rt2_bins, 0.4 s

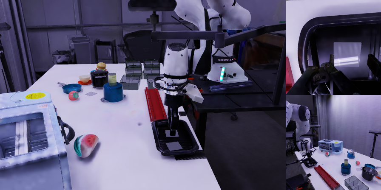R 344 461 26, 1 0 -100, 3 100 0, 61. Camera 500 1313 534, -4 -92 -38, -100 5 0

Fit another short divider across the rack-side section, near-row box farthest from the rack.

0 128 128 128 128 128 128 77
